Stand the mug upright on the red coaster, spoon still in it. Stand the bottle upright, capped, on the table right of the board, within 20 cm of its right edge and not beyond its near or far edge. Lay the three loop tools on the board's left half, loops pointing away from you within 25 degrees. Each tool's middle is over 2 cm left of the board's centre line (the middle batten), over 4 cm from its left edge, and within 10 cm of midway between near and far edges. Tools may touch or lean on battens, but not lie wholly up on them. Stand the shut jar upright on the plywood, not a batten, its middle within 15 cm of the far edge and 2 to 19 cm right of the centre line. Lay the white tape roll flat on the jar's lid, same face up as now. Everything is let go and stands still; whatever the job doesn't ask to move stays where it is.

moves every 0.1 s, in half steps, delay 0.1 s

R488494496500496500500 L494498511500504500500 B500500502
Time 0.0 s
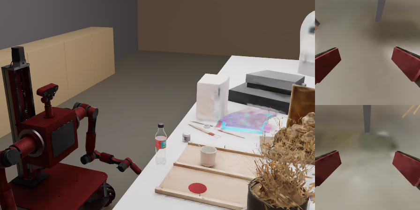C520 R433858604570566474464501407092e307821648 L496867805570566473466498406092e373824859 E500512

R483482494499494498500 L485498523503510501500
R455468483497488497500 L469494553504522500500
R431456478496480495500 L457488577504532500500
R408444469495476493500 L446470597506536500500
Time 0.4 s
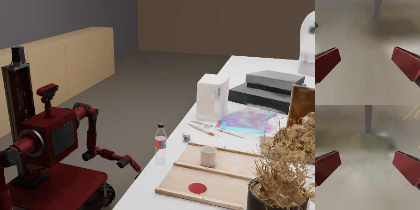C520 R426854603573565478471500404092e298820642 L493866812567566466455499410091e374819875 E500512

R396436466495472493500 L441454601509538501500
R394430466495472493500 L440436594510532505500
R398424469495476493500 L443418585510528505500
R400418475495476493500 L447404568512522508500
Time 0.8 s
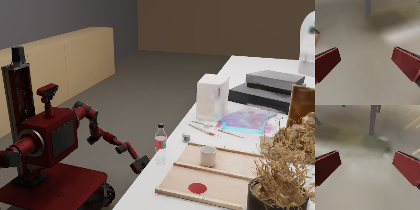C520 R405840597579561492491498400092e273813625 L481853832556569455435503424091e378798913 E500512

R403414478495476493500 L453398555513516512500
R408408484499480496500 L458390542514510514500
R412404489499480498500 L460386535514506514500
R421398495500480500500 L466380524515502516500
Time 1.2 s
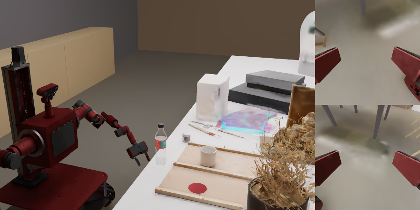C520 R385822594581558504508496400092e252797612 L473830843546577456428504431091e386771933 E500512

R425394499503484501500 L468380517517498517500
R434388507504486505500 L474376510517496515500
R441386514505486509500 L477374507517494515500
R452380521506488510500 L477372501517492515500
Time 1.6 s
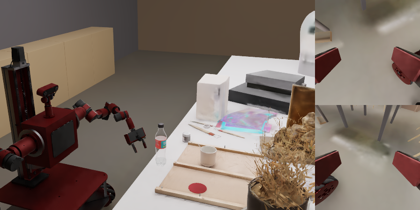C520 R369799595578561516520500402092e241779603 L466804847537587467430503429091e397750936 E500512

R458380525509492512500 L479370495517490515500
R469378529508494516500 L481370490515488518500
R476376533510494520500 L481370484515488518500
R482374537509496522500 L481372473515484518500
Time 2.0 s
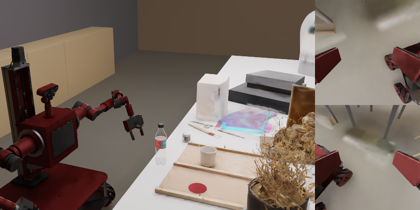C520 R360775601569568525524511404092e240758591 L461777845527594480436502424091e413719931 E500512

R488374541510498524500 L481376462515480518500
R499376546508504531500 L482390443514476518500
R505380550506510538500 L484402427512472519500e498324370
R522406551501516545500 L489432423508474514500e506380379
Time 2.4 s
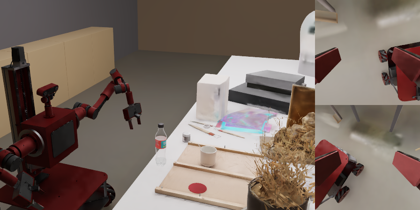C520 R358749610554579529518523404092e250723580 L458751835516598492449501414091e416674913 E500512

R537428550496524549500 L491460424504478511500
R554468545486534551500 L496482446504484509500
R567500540479540549500 L499492464502490506500
R566522530477536539500 L498498484
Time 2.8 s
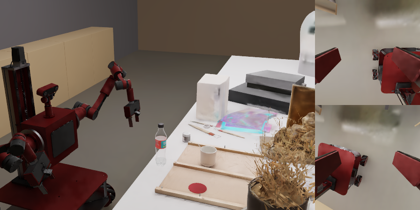C520 R367737619527595515486520403092e273679583 L457743821510599497462501407091e417657893 E500512

R560532521476530531500 L499502496
R542526514482520520500
R527516509488512509500
R514506503496506501500
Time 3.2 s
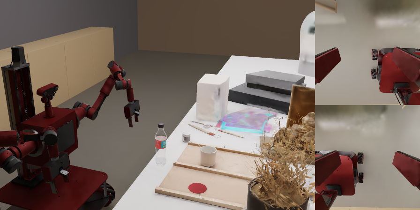C520 R377743623508600498465501406092e300659595 L456742821509600498464501407091e416656891 E500512

R505500502
R503498501
hold
R503496501
R502496499
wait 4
R500486500e503486501 L500486500e501488502
R500472500e503470501 L500472500e501474502
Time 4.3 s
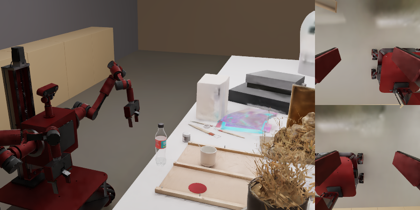C520 R379743624508600497463500407092e302657596 L456742821509600498464501407091e416655892 E500512

R500466500e506462498 L500468500e503462503
R500462500e507458495 L500462500e503458503
R500462500e506460498 L500462500e501462502
R500464500e504462500 L500464500e501464502
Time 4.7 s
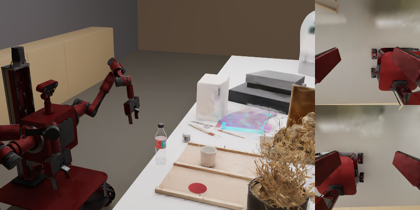C520 R379737623508600497463500407092e302651596 L456736821509600497464501407091e416649892 E500512

R500466500e506460498 L500466500e503462503
R500462500e507458495 L500462500e503458503
R500462500e506462498 L500464500e501460502
R500464500e504464500 L500464500e498462501
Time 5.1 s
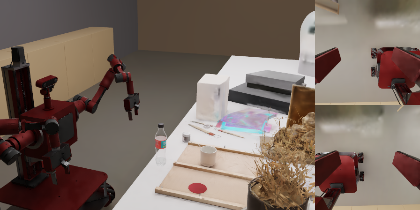C520 R379730623508600497463500407092e302644596 L456729821509600497464501407091e416642892 E500512

R500466500e506460498 L501464502e503460503
R500462500e506458498 L500462500e503458503
R500462500e504460499 L500462500e501462502
R500466500e507460495 L500466500e505460502
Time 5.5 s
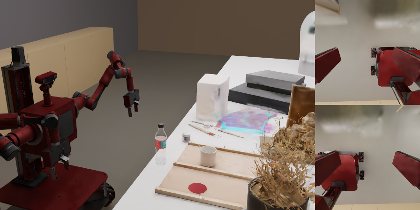C520 R379723623508600497463500407092e302638596 L456722821508600497464500407091e416636892 E500512

R500462500e507458495 L500464500e505456502
R500462500e506460498 L500464500e503460501
R500464500e503462501 L500462500e501464502
R500466500e506460498 L500466500e503462503
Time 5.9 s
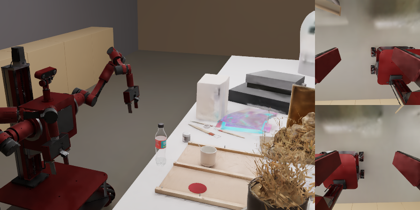C520 R379716624508600497463500407092e302631596 L456715821508600497464500407091e416629892 E500512

R500462500e505458496 L500462500e503458503
R500462500e504462499 L500462500e501460502
R500466500e507460495 L500466500e503460503
R500462500e507458495 L501464502e505456502
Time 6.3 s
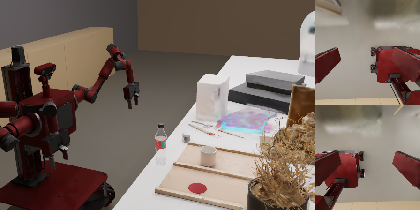C520 R379709624508600497463500407092e302624597 L456708821509600497464500407091e416622892 E500512

R500462500e506460498 L500464500e501460504
R500464500e504462500 L500462500e501464502
R500466500e506460498 L500464500e503462503
R500462500e505458496 L500462500e503458503
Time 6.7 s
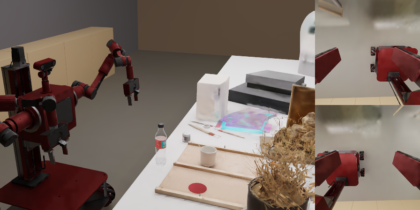C520 R379702624508600497463500407092e302617596 L456701821509600497464501407091e416615892 E500512

R500462500e504462499 L500464500e501460502
R500466500e507460495 L498466501e503460503
R500462500e507458495 L498462501e503456503
R500462500e506460498 L500462500e501460502
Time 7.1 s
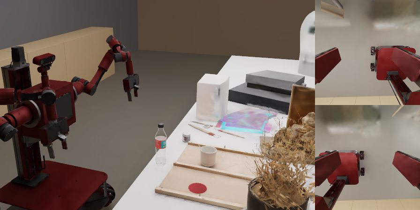C520 R379695624508600497463500407092e302610596 L456694821509600497464501407091e416608892 E500512

R500464500e504462500 L500464500e501464502
R500466500e505460496 L500468500e505462502
R500462500e505458496 L500462500e505458502
R500462500e504462499 L500462500e501460502
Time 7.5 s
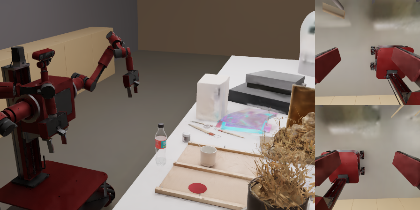C520 R379688624508600497463500407092e302603596 L456687821509600497464501407091e416601892 E500512

R500462500e503464501 L500464500e500462500
R500464500e505460496 L500466500e503460503
R500464500e505458496 L500462500e503458503
R500464500e504460499 L501462502e501462502
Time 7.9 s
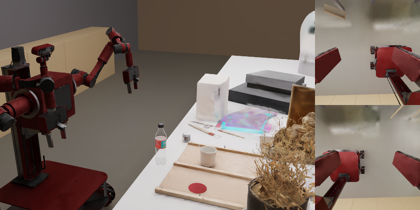C520 R379681624508600497463500407092e302595596 L456680821509600497464501407091e416593892 E500512

R499466498e505460496 L501466502e505460502
R499462498e507458495 L500464500e505456502
R500462500e506460498 L500464500e503460501
R500462500e504462500 L500464500e501464502
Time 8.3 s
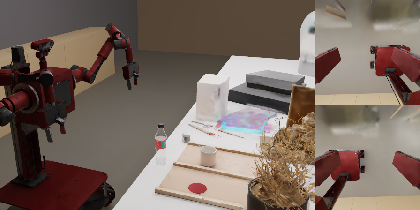C520 R379674623508600497463500407092e302588596 L456673821509600497464501407091e416586892 E500512

R500466500e506462498 L500468500e505464502
R500478500e507474495 L500478500e503474503
R500492500e506492498 L500492500e500490500
Re504498500 Le498498501
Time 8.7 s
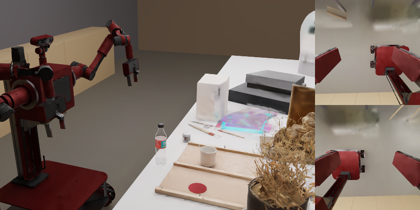C520 R379668624508600497463500407092e302583596 L456668821509600497464501407091e417581892 E500513

Re503498501 Le498498501
Re504498500 Le498500501
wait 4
E505677
E505677
E502635
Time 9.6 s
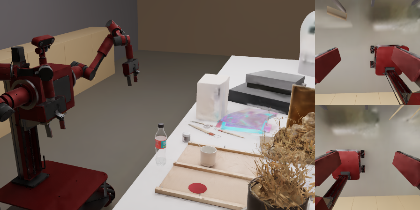C520 R379668624508600497463500407092e302583596 L456668821509600497464501407091e417581892 E501523

E500565
E500516
hold
hold
